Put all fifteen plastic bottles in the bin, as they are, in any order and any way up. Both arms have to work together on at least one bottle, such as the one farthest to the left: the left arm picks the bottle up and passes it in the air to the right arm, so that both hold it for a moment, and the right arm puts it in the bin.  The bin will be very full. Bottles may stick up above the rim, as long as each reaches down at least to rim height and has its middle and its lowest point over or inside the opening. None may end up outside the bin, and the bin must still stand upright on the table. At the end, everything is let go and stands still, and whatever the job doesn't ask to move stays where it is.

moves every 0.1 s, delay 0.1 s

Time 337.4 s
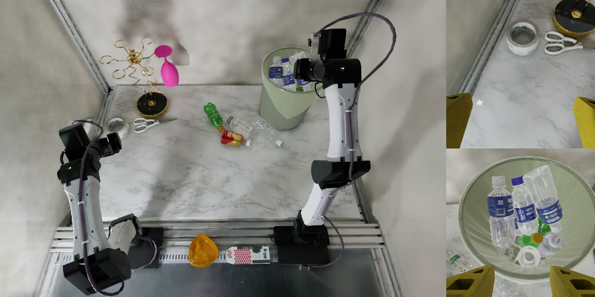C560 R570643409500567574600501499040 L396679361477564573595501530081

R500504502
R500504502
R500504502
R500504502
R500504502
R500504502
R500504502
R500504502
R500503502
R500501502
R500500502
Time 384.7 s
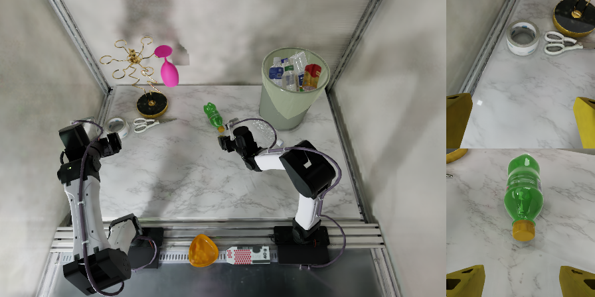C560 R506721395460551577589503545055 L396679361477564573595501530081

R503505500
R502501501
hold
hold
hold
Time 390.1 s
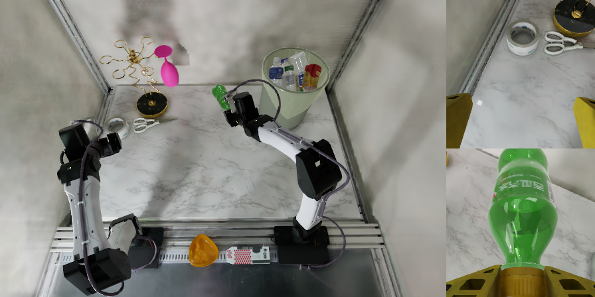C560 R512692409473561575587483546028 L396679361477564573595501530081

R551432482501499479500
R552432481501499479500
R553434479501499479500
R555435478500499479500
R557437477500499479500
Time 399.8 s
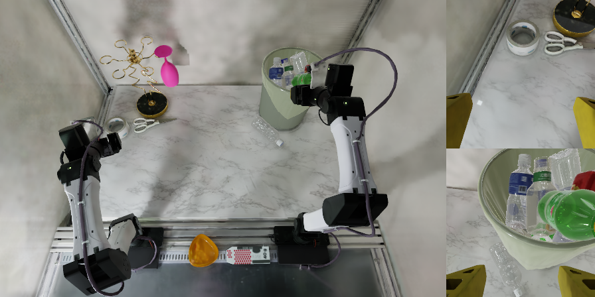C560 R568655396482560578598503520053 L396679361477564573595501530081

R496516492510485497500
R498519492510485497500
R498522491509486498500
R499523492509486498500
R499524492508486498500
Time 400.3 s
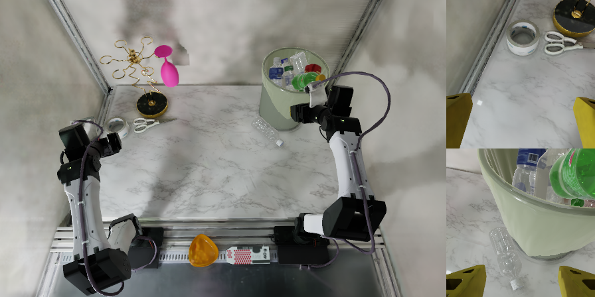C560 R570671391472559576595503532053 L396679361477564573595501530081

R497511495508489497500
R497512495509489497500
R498515494509488498500
R501526491507488498500
R501531491506488498500
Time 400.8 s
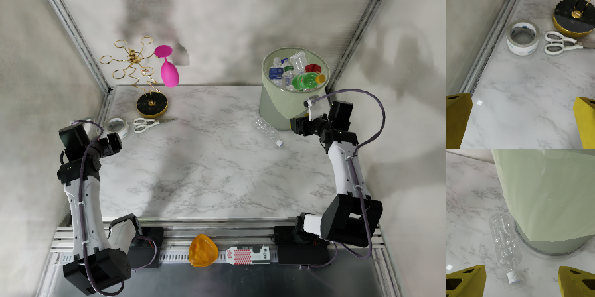C560 R573685388465557574591502541053 L396679361477564573595501530081

R499531492507487498500
R500532493507487499500
R498519497507489499500
R498523498506489499500
R498527496506488499500
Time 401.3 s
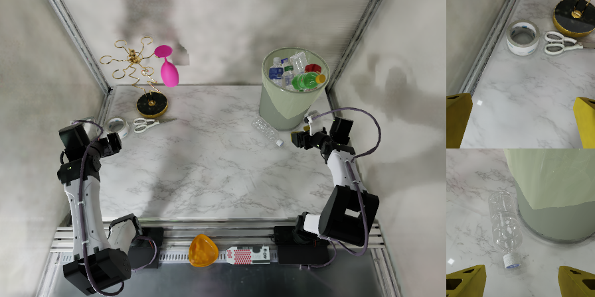C560 R574698384459555573588501548053 L396679361477564573595501530081

R500538493504488500500
R499529494503490500500
R497525495504489500500
R496520496506489499500
R497525494505490500500
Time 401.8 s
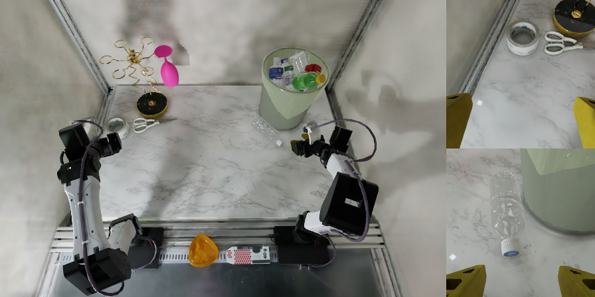C560 R576710382453553570583500556053 L396679361477564573595501530081

R496525493504491500500
R496517495504491500500
R496512496504492500500
R496510496503493501500
R495512494501494502500
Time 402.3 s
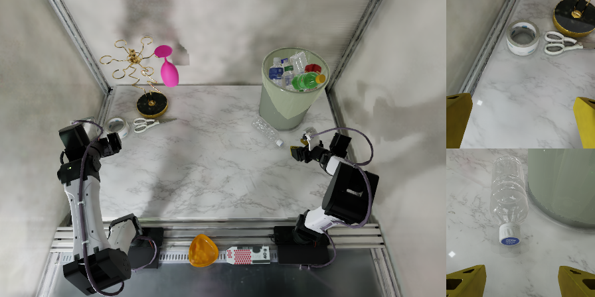C560 R577717381450552569580498560053 L396679361477564573595501530081

R494512494500495502500
R494512493500495502500
R494512493500495502500
R495512494500495502500
R495509494499496502500
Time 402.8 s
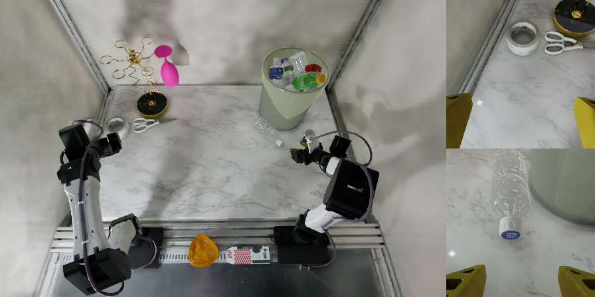C560 R578721380448551568579498561053 L396679361477564573595501530081

R494506495499496502500
R494504495500496502500
R493504495499496502500
R494504495499496502500
R494504495499497502500
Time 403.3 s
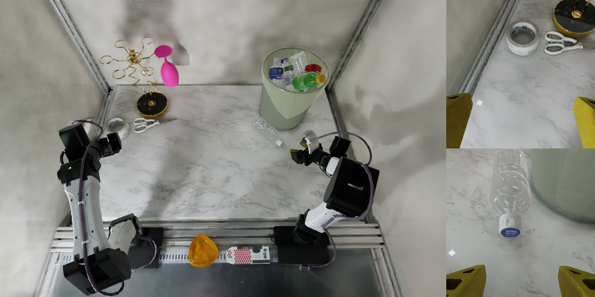C560 R578721380447551568578497562053 L396679361477564573595501530081

R494504495499497502500
R495503495498498502500
R497503496
R498503497
R498503497
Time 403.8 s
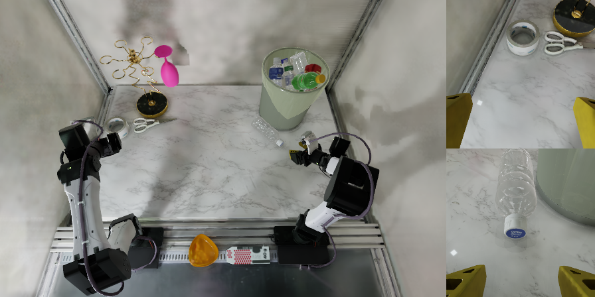C560 R576722380445550567576498564053 L396679361477564573595501530081

R499502498
hold
hold
hold
hold
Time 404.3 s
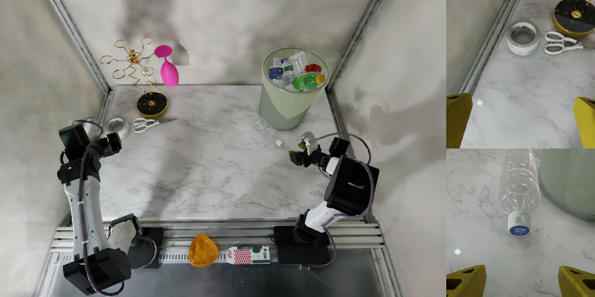C560 R576722379444551566576500565053 L396679361477564573595501530081

hold
R492506511
R483512520
R479516527502500500500
R485510526503501498500
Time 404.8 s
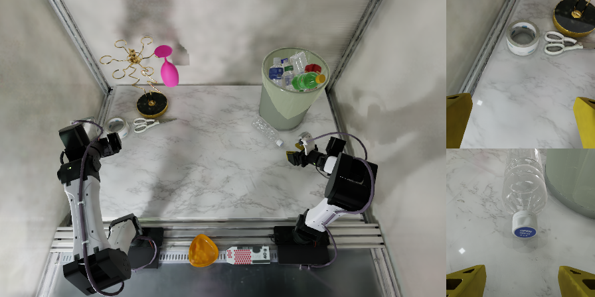C560 R571727381441552562574504567053 L396679361477564573595501530081

R492505527505503498500
R495501527506504497500
R494501527506504497500
R496499526506504497500
R499496525506504497500
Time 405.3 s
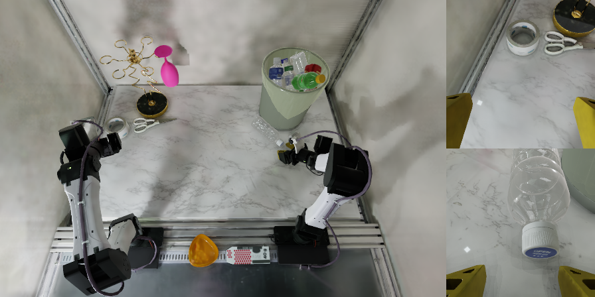C560 R566732385440552561573505568053 L396679361477564573595501530081

R500494525506504497500
R500493525506503497500
R500492525507503497500
R500493524507503497500
R500493522507503497500
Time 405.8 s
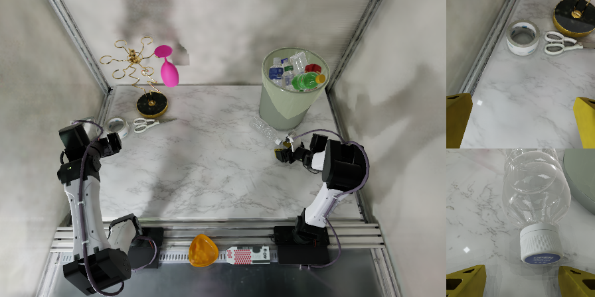C560 R564734387441553561574505567053 L396679361477564573595501530081

R501491521506503497500
R503490520507503497500
R504489519507503497500
R504490517506503498500
R504490516506503498500
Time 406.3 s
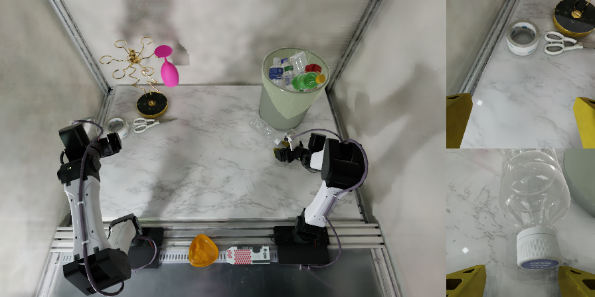C560 R563735389441552561574505567053 L396679361477564573595501530081

R504490516506503498500
R503491514505502498500
R502494510504501498500
R501498505
hold
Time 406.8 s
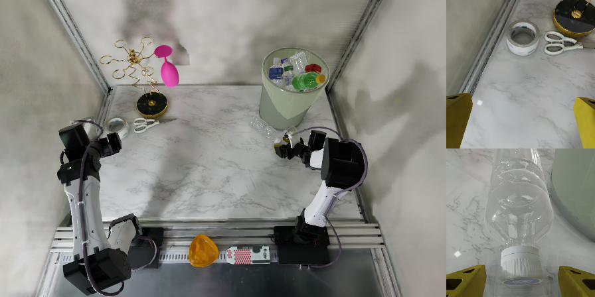C560 R564732393443550565575499566053 L396679361477564573595501530081

hold
hold
hold
R499500499499500500468
R499500499499500500468
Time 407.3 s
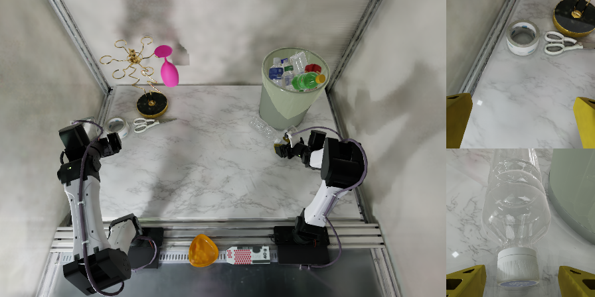C560 R564732393444550565575499566046 L396679361477564573595501530081

R500500499499500500482
R500500499499500500493
R500500499499500500493
R500500499499500500493
R503499484497498501490
R506497470494495502490
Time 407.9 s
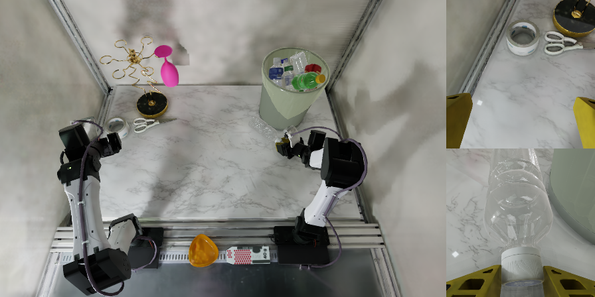C560 R564732393444550565575499566029 L396679361477564573595501530081

R512491459493495502490
R517485452493496503490
R516482449493496504490
R507469452494497503490
R500457454494498502490
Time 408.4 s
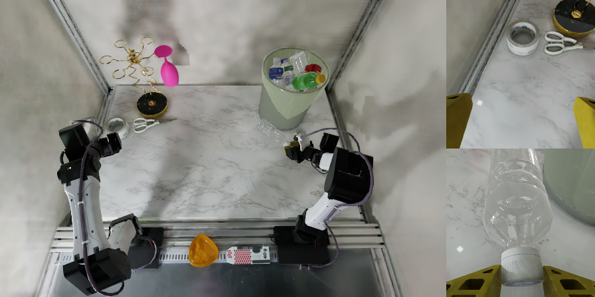C560 R572726384445554563576502565029 L396679361477564573595501530081

R488442464497498499490
R484434473498499498490
R481431484499500496490
R478432487498501494490
R477436489497502494490
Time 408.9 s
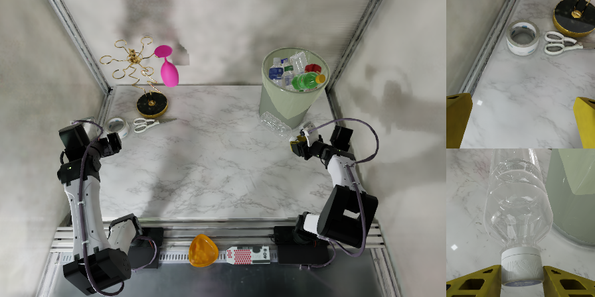C560 R569700377448554566576494565029 L396679361477564573595501530081

R480437490496504493490
R483437493497505493490
R486436496498506492490
R491437501499508491490
R496438507499511490490
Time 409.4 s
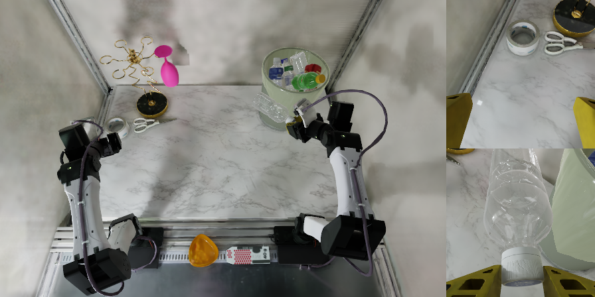C560 R559666378455556569574480564029 L396679361477564573595501530081

R503447517496514490490
R510456523494517489490
R517469527491519488490
R522478527490520486490
R525492525487521486490
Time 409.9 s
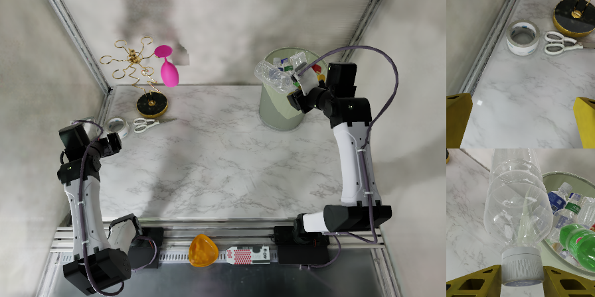C560 R558644389470559575578470555029 L396679361477564573595501530081

R525502521486520486490
R522509511487516489490
R519516506487513491490
R517517502488511492490
R513516504489509493490
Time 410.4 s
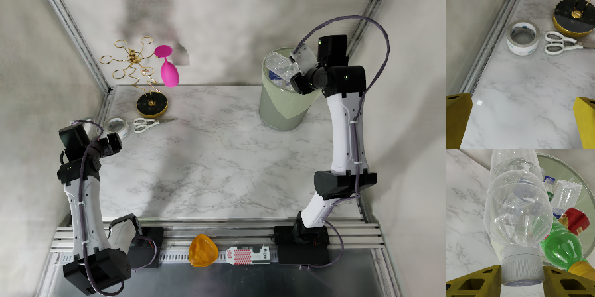C560 R563642398492570570583465545029 L396679361477564573595501530081

R511515504490507494490
R508512501493506496490
R507512498494504497490
R505511497494503498490
R504512499495502499490
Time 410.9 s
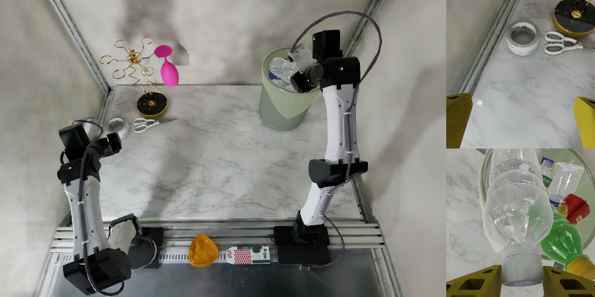C560 R565645400499576565583465543029 L396679361477564573595501530081

R503513501494502499490
R503513501495502499490
R503512501495502499490
R503508500497502499490
R503506500497502499490
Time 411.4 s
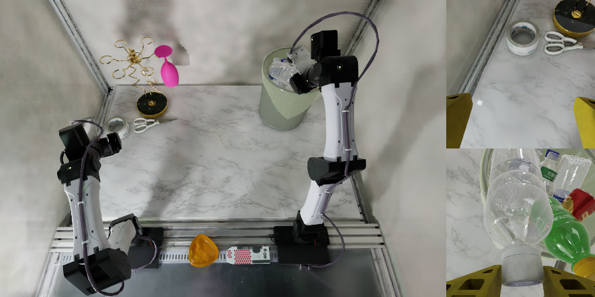C560 R565647400499579561583466544029 L396679361477564573595501530081

R503506501
R503505501
R503504500
R502502500
hold
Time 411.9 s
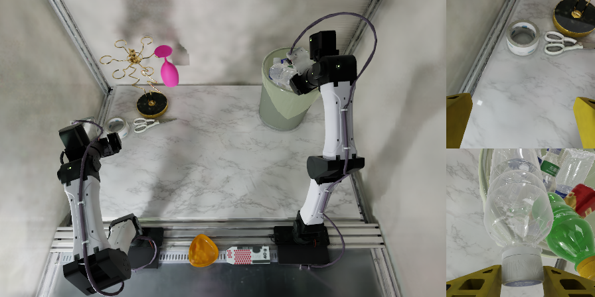C560 R566649400501580559583467544029 L396679361477564573595501530081

hold
hold
R500499500501500500514
R500499500501500500514
R500500500501500500511
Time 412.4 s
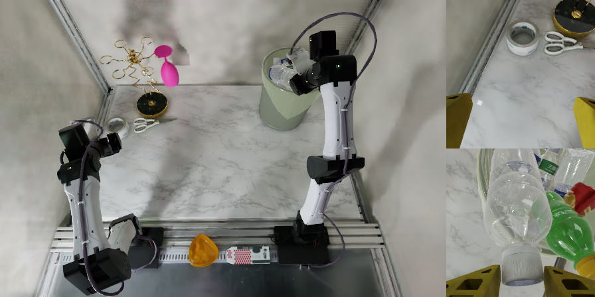C560 R566649400501580559584467544036 L396679361477564573595501530081

hold
hold
R500493501503500501500
R500482496506500501500
R500473491509500501500
